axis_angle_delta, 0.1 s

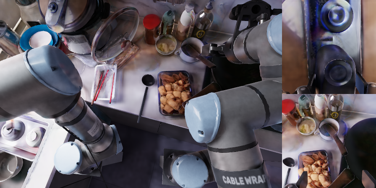R 372 -283 424, 46 0 -89, 0 -100 0, 88. L 697 374 387, 38 -15 -91, 34 94 -1, 65. Camera 44 -78 904, 33 8 -94, 10 -99 -5

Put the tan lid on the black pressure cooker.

left position: 2.3 -0.8 -2.4; rotation: 0.37 0.93 0.00 10.6; gripper: 2.6
